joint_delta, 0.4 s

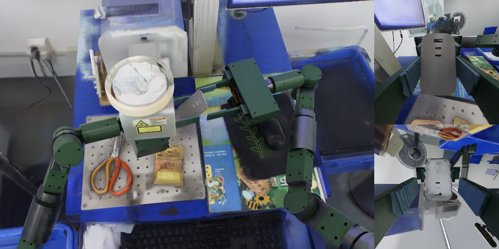R joints 140 -109 -47 -53 49 122 84, 502 -45 155, -24 97 4, -97 -23 -10, 66. L joints -105 -91 120 -115 -56 60 43, 492 -2 149, 26 -95 -16, -96 -25 -12, 52. Camera 60 47 839, 49 -5 -87, -10 -99 0

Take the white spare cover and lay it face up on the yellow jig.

R499566457503593522542501 L533444607399829663202488
